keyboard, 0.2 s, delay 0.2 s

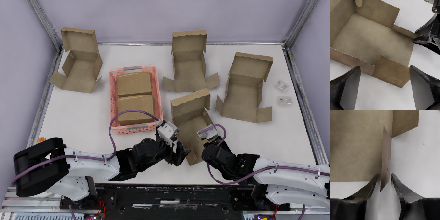R 183 913 352, -11 63 77, 85 -34 41, 17. L 41 848 349, 75 29 60, 66 -21 -72, 67. Camera 956, -2 87 50, 100 2 0

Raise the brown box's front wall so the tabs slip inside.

L> a13 r12 w22 i1 e2 l1
